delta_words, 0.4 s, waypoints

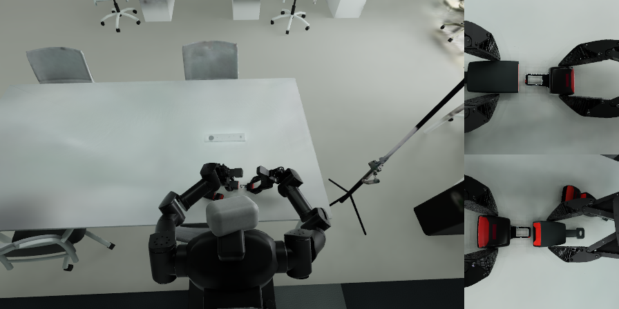R 120 1399 640, -63 77 6, 10 0 99, 49. L 7 1400 655, 36 93 6, -11 11 -99, 50. Camera 1428, 0 85 53, 100 0 0

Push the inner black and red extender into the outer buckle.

R left 1 up 1 tipaway 0 close 44 L right 0 tipaway 0 close 42
